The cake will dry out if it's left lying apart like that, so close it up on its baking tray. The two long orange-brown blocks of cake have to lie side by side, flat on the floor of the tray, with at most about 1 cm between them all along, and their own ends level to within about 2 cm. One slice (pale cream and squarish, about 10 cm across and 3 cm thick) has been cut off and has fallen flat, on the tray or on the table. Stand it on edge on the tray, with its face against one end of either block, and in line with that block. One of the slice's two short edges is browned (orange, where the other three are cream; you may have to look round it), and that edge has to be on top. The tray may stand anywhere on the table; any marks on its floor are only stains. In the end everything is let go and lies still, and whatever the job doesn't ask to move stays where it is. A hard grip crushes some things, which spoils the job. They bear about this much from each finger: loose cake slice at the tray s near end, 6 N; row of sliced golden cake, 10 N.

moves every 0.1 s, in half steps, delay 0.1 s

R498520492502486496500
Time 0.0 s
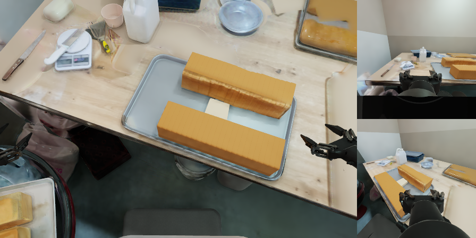C565 R603683326471559576593498537090e617642174 L380680332538526589592497461090e383692189

R499542482504472492500
R505560476503470490500
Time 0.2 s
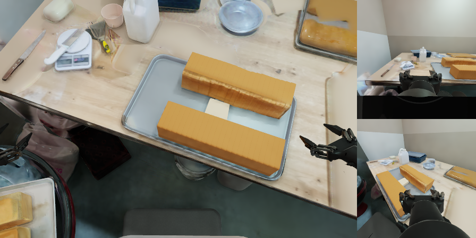C565 R602684325467558575590495544090e617642174 L380680332538526589592497461090e383692189

R505562476501470490500e511474515
R503560476501470490500e515476521
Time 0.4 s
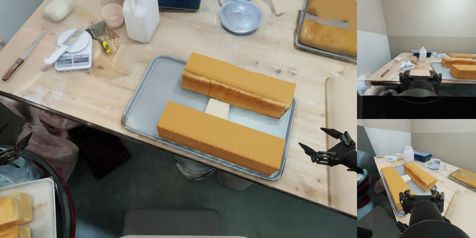C565 R602690322461558571584490554090e618640175 L380680332538526589592497461090e383692189

R503560476501470490500
R499558478503468490500
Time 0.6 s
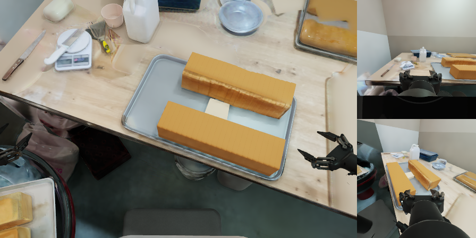C565 R602695320455559567577486563090e619638177 L380680332538526589592497461090e383692189

R499556482503468490500
R495554484503468490500
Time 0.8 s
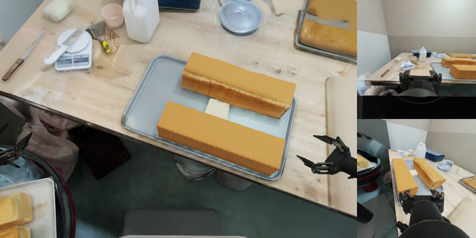C565 R602700318449559563568482571090e621637180 L380680332538526589592497461090e383692189

R493550486503468490500
R483556485502474492500
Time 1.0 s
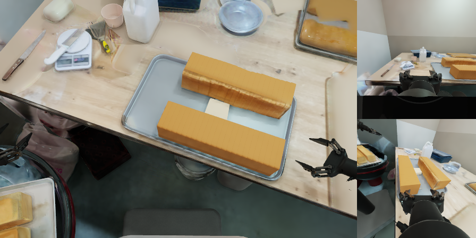C565 R601705316444560557558479579090e623636184 L380680332538526589592497461090e383692189

R477558489500480494500
R475554489498484496500
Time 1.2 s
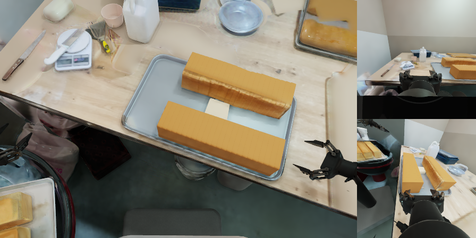C565 R599710315441561553551476583090e624636187 L380680332538526589592497461090e383692189

R484532495500490498500
R486524495500492498500
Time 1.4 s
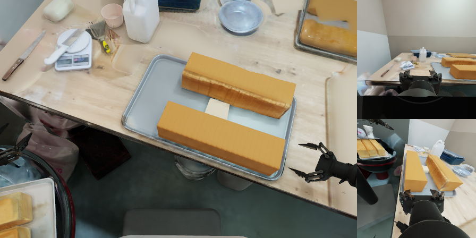C565 R597715314440562550546476585090e625635190 L380680332538526589592497461090e383692189

R484524497500492498500
R482524497500492498500
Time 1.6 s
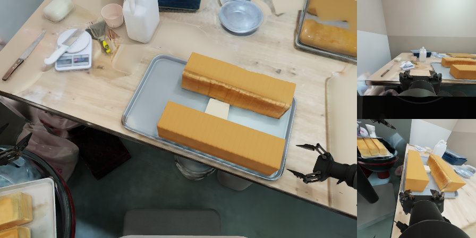C565 R595717314439562549544475586090e625635191 L380680332538526589592497461090e383692189

R486520497500494498500
R488518497500494498500
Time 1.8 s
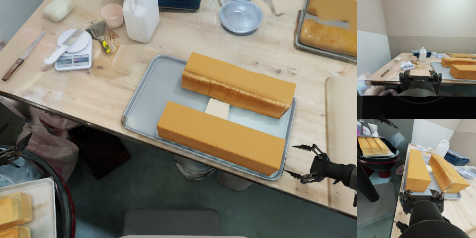C565 R594719313438562548541474587090e626635193 L380680332538526589592497461090e383692189

R490516497500494498500
R490514497
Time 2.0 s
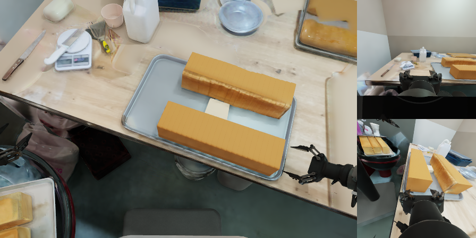C565 R592720313437563546539474588090e626635193 L380680332538526589592497461090e383692189

R490514497500496498500
R490512497
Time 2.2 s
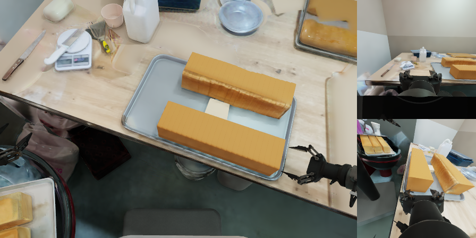C565 R592721313437563546538474589090e626634194 L380680332538526589592497461090e383692189

R492508498
R496504498
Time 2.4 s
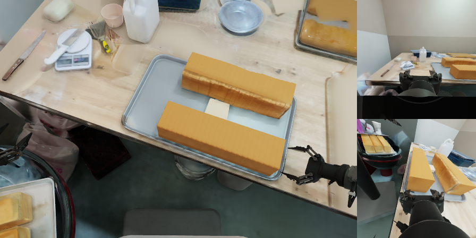C565 R591722313437563545537473589090e627634195 L380680332538526589592497461090e383692189

hold
hold
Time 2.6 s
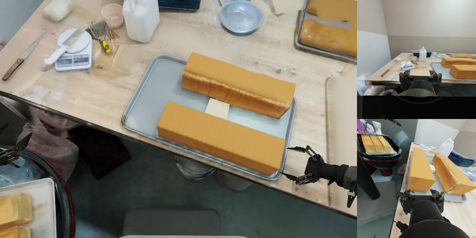C565 R591723313437563545537473589090e627634195 L380680332538526589592497461090e383692189

hold
R480500505500498500500
R461498512
R443496519
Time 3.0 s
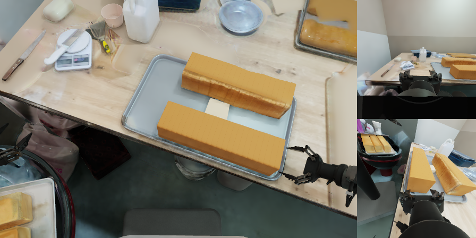C565 R589723314437563545537473589090e627634195 L380680332538526589592497461090e383692189

R435498524
R426498526
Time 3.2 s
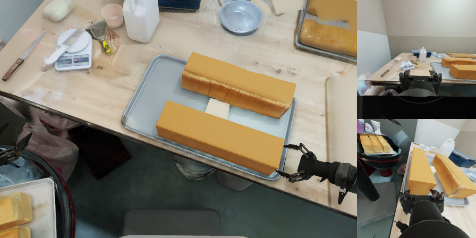C565 R584723316438564545537473589090e627634197 L380680332538526589592497461090e383692189

R423498524
R423498524
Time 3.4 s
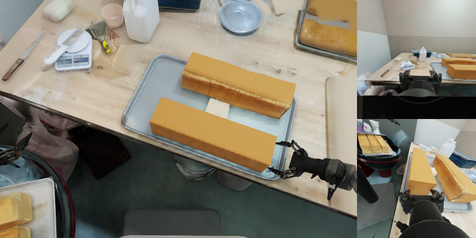C565 R578723319438564546538473589090e628634199 L380680332538526589592497461090e383692189

R423496524
R423496524
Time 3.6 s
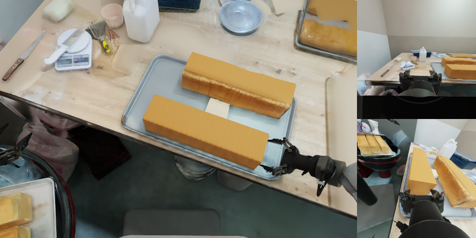C565 R571723321438564546538473589090e628634202 L380680332538526589592497461090e383692189

R423496524
R469494512
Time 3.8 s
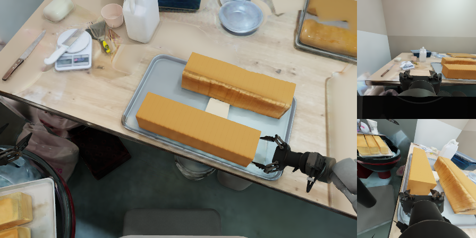C565 R565723324438564546538473589090e629634206 L380680332538526589592497461090e383692189

R516492499
R559492511504500498500
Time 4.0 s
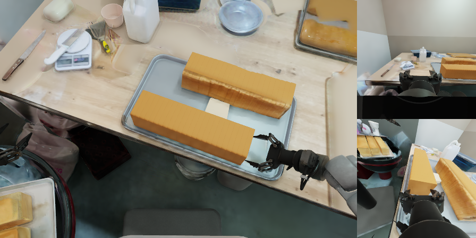C565 R562722324436563544536474590090e629633208 L380680332538526589592497461090e383692189

R575492526506502494500
R568494530506504494500
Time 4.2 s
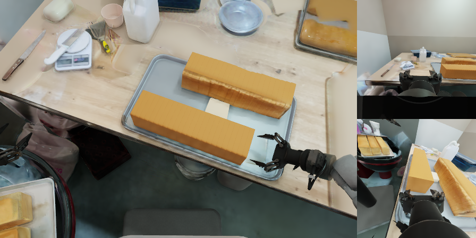C565 R568722325437563545535472589090e629634207 L380680332538526589592497461090e383692189

R564492532506504494500
R566492532506502494500
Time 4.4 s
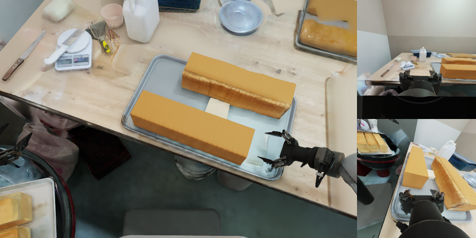C565 R575721328439564547536470588090e629634207 L380680332538526589592497461090e383692189

R566492532506502494500
R568494532506502494500
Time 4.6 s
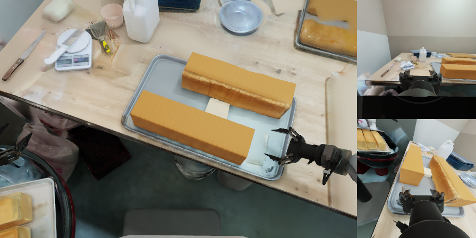C565 R581721330440564548536467588090e629634208 L380680332538526589592497461090e383692189

R568494534506502494500
R566494534506504494500
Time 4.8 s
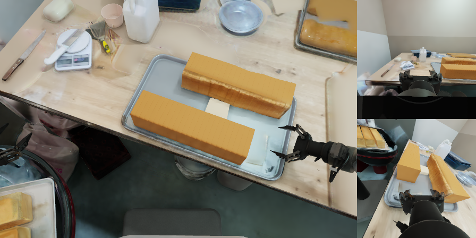C565 R588721333441564550535465587090e629633210 L380680332538526589592497461090e383692189

R560494537506504494500
R560494543506502494500
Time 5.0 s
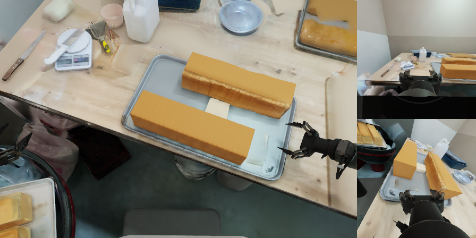C565 R594720336443564552536462585090e630633212 L380680332538526589592497461090e383692189

R550496539506502494500
R544500546504502494500
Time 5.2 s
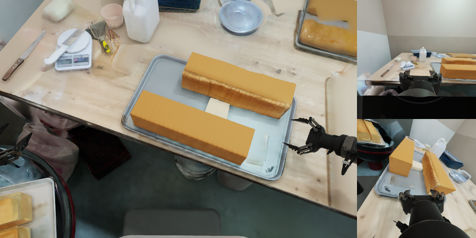C565 R600719341445564554536460584090e630633215 L380680332538526589592497461090e383692189

R541504554504502496500
R531504548
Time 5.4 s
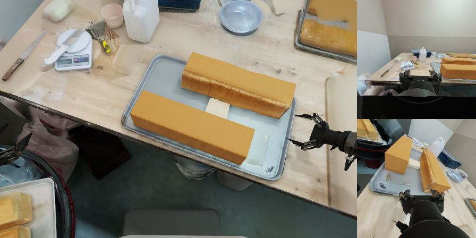C565 R604719345446563556536457583090e630632219 L380680332538526589592497461090e383692189

R523510551502500496500
R519510557
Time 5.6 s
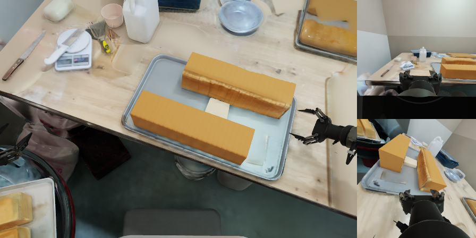C565 R608720350447563557536456582090e629632225 L380680332538526589592497461090e383692189

R515508557502500496500
R508506533
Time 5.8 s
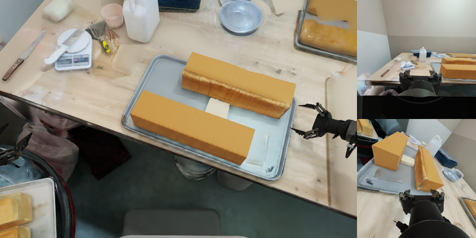C565 R610720356447563557535455582090e629632230 L380680332538526589592497461090e383692189

R507506526
R508506529502500498500
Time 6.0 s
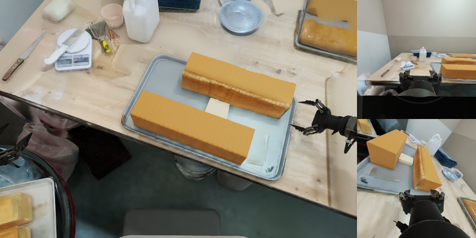C565 R610721359448563558535454582090e628632234 L380680332538526589592497461090e383692189

R506506530
R505504524
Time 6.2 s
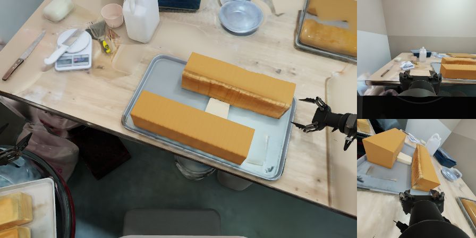C565 R611721362448563558535453581090e628632237 L380680332538526589592497461090e383692189

R505504518
R505504516500502498500
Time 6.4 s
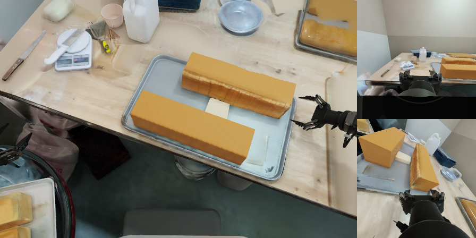C565 R612721364449563558535453581090e627632240 L380680332538526589592497461090e383692189

R503504514
R503502514
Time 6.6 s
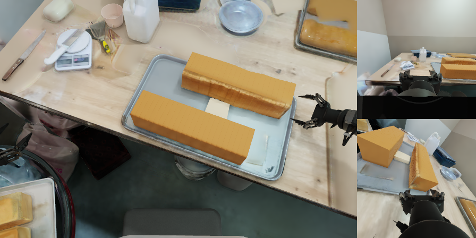C565 R612722366449563559535453581090e627632241 L380680332538526589592497461090e383692189

R505502516
R501502512
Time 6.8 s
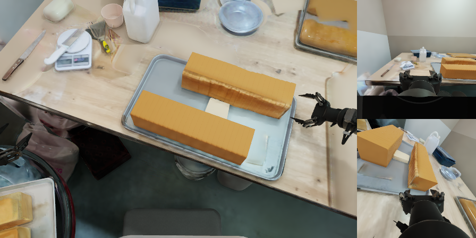C565 R613722367450563559535453581090e626632242 L380680332538526589592497461090e383692189

R500500506
hold
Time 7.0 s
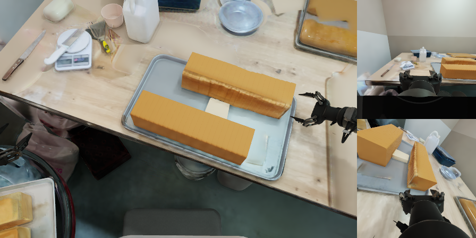C565 R613722368450564559535453581090e626632244 L380680332538526589592497461090e383692189

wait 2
R483500509502498500500
R465502516
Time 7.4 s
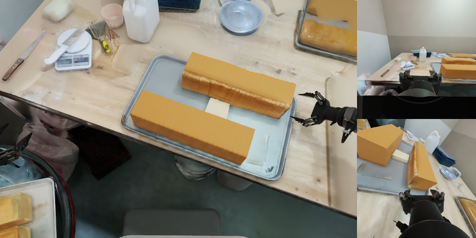C565 R613722368450563559535453581090e626632244 L380680332538526589592497461090e383692189

R443504525
R434502528
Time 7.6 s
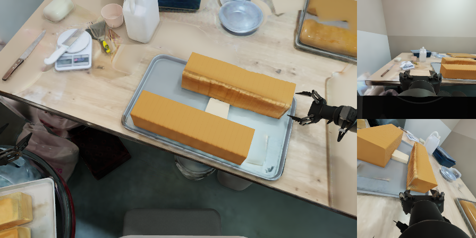C565 R609723370450563559535452581090e626632245 L380680332538526589592497461090e383692189

R428498532
R416494533500494500500
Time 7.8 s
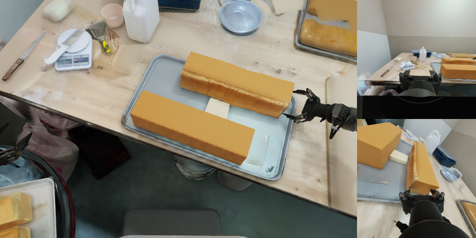C565 R605723373451564559535452581090e625632246 L380680332538526589592497461090e383692189

R412492535502492502500
R414490535502494502500
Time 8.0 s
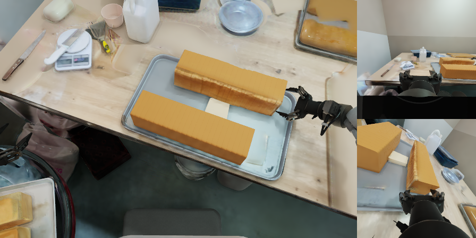C565 R598724376450564558534453581090e624632249 L380680332538526589592497461090e383692189

R420494534
R416492533
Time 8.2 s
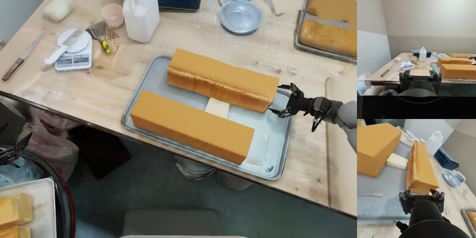C565 R591724379450564558534453581090e623632251 L380680332538526589592497461090e383692189

R459478510502488494500
R503464486501480488500
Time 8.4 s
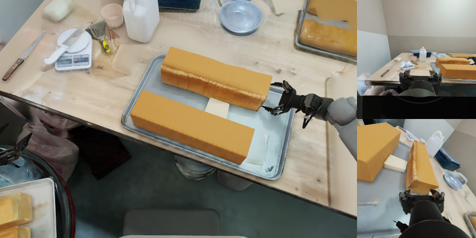C565 R585724381449565557532453582090e622632253 L380680332538526589592497461090e383692189

R523446481501478482500
R519438485503476476500
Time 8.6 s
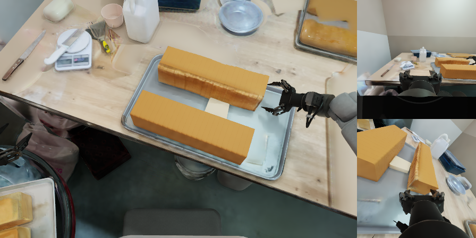C565 R586720378448568552522452585090e622630253 L380680332538526589592497461090e383692189

R501430488503474476500
R495430488503474476500
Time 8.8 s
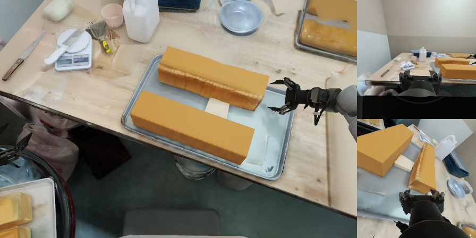C565 R587715376450572547510450586090e623628252 L380680332538526589592497461090e383692189

R486434491503472474500
R478440493501472474500
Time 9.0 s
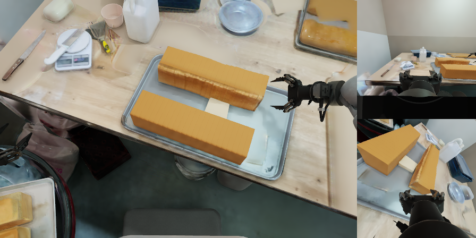C565 R587710374453577543497450587090e623625252 L380680332538526589592497461090e383692189

R466448496501470474500
R458454500503470474500
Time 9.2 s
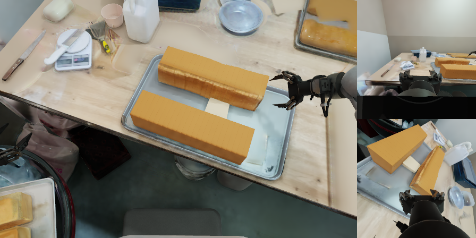C565 R585705372456582538483451586090e622622253 L380680332538526589592497461090e383692189

R448466503501470474500
R440474505501470474500
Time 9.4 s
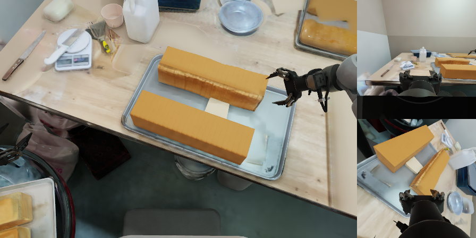C565 R581702372461585534470453583090e621620255 L380680332538526589592497461090e383692189

R432482506501470474500
R430486504499470474500
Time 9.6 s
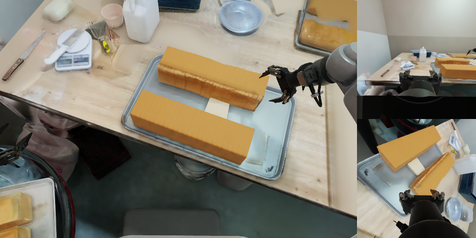C565 R576700372466589530457457579090e618617259 L380680332538526589592497461090e383692189

R432492504499470474500
R432494506499470474500
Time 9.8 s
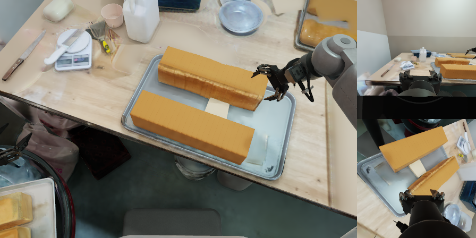C565 R569699372471592527446461575090e615614264 L380680332538526589592497461090e383692189

R432502504499470474500
R430504504500468472500
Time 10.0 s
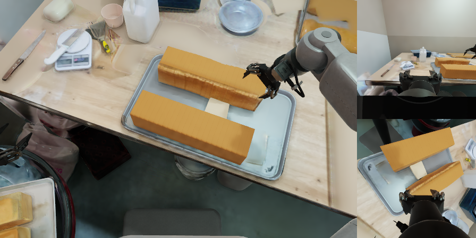C565 R563699373477594524435467569090e611612268 L380680332538526589592497461090e383692189

R430512502500468472500
R430514504500470472500
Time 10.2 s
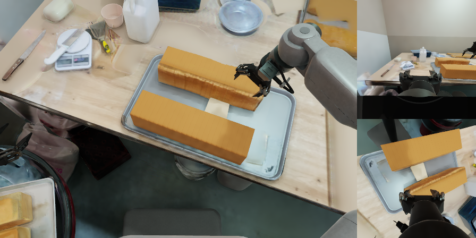C565 R557700373484596522425474561090e606609273 L380680332538526589592497461090e383692189

R434518502500470472500
R434522500499470474500
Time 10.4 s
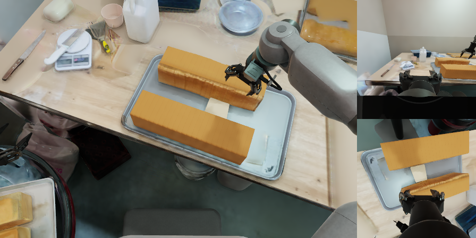C565 R551701374491597521417482553090e601607279 L380680332538526589592497461090e383692189

R444534501499472476500
R454544501497476478500
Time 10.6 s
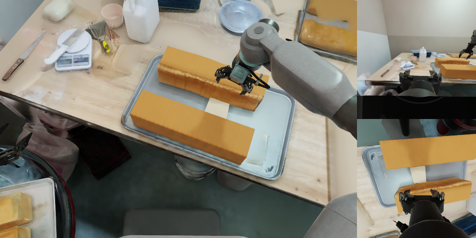C565 R545703374498598520411489545090e595606283 L380680332538526589592497461090e383692189

R474560503497482484500
R492566504499488488500
